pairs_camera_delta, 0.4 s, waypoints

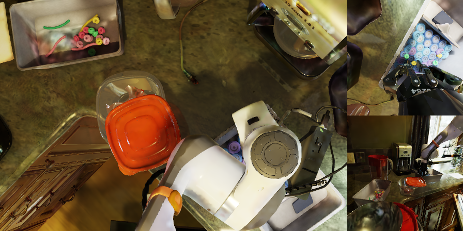R 196 74 947, 16 6 99, -36 93 0, 29. Camera 999, -16 -5 -99

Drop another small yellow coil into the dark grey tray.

position x=+1 y=-1 z=+5 rotation rx=-0.2 ry=-0.1 rz=+0.1 grip=-29
